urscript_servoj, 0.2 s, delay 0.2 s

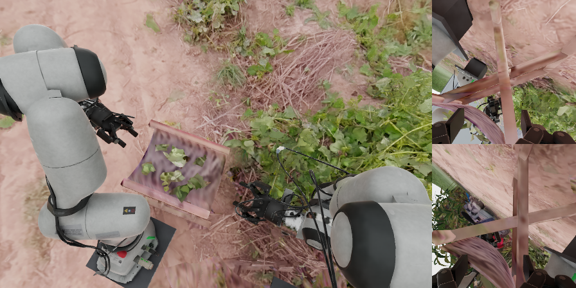R joints 30 13 -14 -166 112 99 -40, 262 16 245, 11 97 -20, -76 -5 -65, 75. L joints 26 30 26 -120 -33 79 -37, 283 464 252, -17 -90 -40, 88 4 -47, 75. Camera 11 -15 1114, 41 18 -90, 41 -91 0
servoj([0.5249, 0.2263, -0.2393, -2.9006, 1.9599, 1.7239, -0.6915]) # right
rq_move(42) # right
servoj([0.4583, 0.5259, 0.4599, -2.0943, -0.5739, 1.3715, -0.6516]) # left
rq_move(42) # left

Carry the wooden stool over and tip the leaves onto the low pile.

servoj([0.5494, 0.6002, -0.0234, -2.8461, 2.2285, 1.4249, -0.8501]) # right
rq_move(43) # right
servoj([0.4516, 0.6157, 0.4508, -2.2055, -0.7268, 1.3788, -0.7690]) # left
rq_move(41) # left
